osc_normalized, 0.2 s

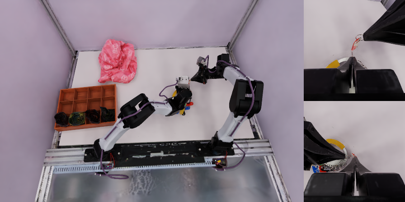R 404 -223 109, 30 85 -44, 94 -34 -2, 2. L 373 -189 63, 91 -36 -21, -30 -92 27, 2. Camera -177 47 947, 47 -2 -89, -5 -100 0

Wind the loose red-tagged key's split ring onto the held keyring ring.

[-0.002, 0.000, 0.000, -0.003, 0.002, 0.004, 1.00, 0.002, -0.003, 0.004, -0.003, -0.004, 0.004, 1.00]
